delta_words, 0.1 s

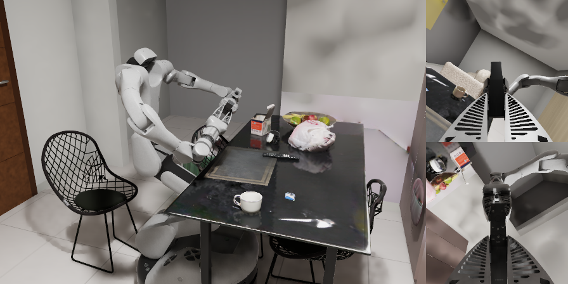R 68 499 1847, 40 -39 83, -83 -53 15, 34. L 68 519 1911, -17 -5 -98, -84 -52 17, 35. Camera 813, 0 34 94, 100 0 0

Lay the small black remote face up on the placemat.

R right 1 near 1 tipnear 1 cw 1 tipleft 3 close 6 L right 1 cw 1 tipleft 3 close 6
